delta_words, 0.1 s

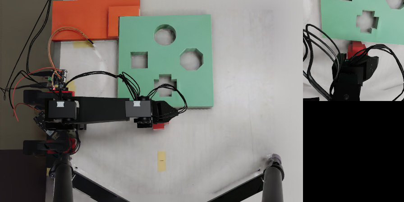R -27 485 48, 1 100 0, 100 -1 9, 50. Camera 542, -6 99 15, 100 6 0

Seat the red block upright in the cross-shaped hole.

R down 9 near 2 tipright 1 open 1
